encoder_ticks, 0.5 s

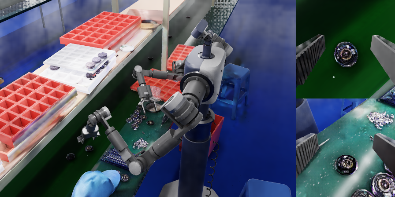R joints -56 82 60 -73 82 107 -89, 324 -20 92, -55 64 -54, 76 65 0, 72. L joints 51 76 -70 -92 -37 92 15, 583 345 66, 40 -35 -85, -66 -75 0, 63. Camera -258 1455 1289, 31 -76 -56, -93 -38 0
1414,2978,2735,1219,2979,3271,1037,72,2629,2915,1247,1005,1628,3099,2219,63

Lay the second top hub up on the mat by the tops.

done
